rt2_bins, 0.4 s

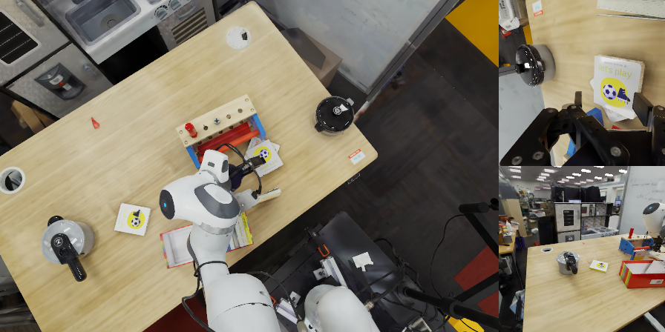R 490 -117 110, -9 -70 -71, 17 69 -71, 59. Camera 368 15 1044, 14 -12 -98, -66 -75 0

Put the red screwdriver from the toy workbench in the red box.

0 128 128 128 128 128 128 80
